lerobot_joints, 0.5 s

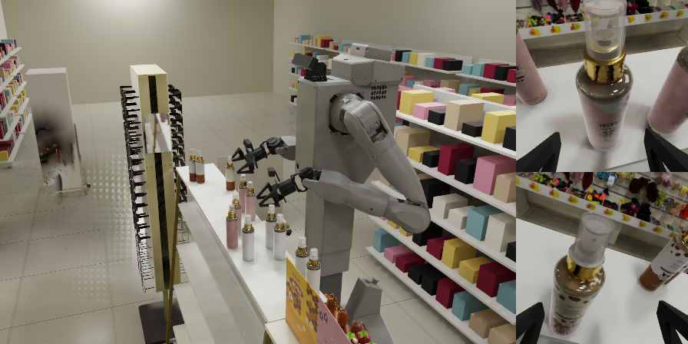R joints 41 -16 -4 148 3 -38 1, 369 -247 109, 93 2 -36, 13 -95 30, 89. L joints -29 26 -20 -144 23 40 -27, 376 116 84, 89 -19 -42, -21 -98 0, 66. Camera 959 1704 822, -32 -88 -34, -94 34 0
{"right_j1.pos": 41.3, "right_j2.pos": -16.1, "right_j3.pos": -4.1, "right_j4.pos": 147.7, "right_j5.pos": 3.1, "right_j6.pos": -37.7, "right_j7.pos": 1.0, "right_grip.pos": 99, "left_j1.pos": -28.9, "left_j2.pos": 25.5, "left_j3.pos": -19.9, "left_j4.pos": -144.4, "left_j5.pos": 22.6, "left_j6.pos": 40.5, "left_j7.pos": -26.7, "left_grip.pos": 74}

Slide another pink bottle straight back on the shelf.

{"right_j1.pos": 41.3, "right_j2.pos": -16.1, "right_j3.pos": -4.1, "right_j4.pos": 147.7, "right_j5.pos": 3.1, "right_j6.pos": -37.7, "right_j7.pos": 1.0, "right_grip.pos": 99, "left_j1.pos": -20.7, "left_j2.pos": 24.6, "left_j3.pos": -21.6, "left_j4.pos": -140.1, "left_j5.pos": 26.0, "left_j6.pos": 42.3, "left_j7.pos": -28.0, "left_grip.pos": 34}
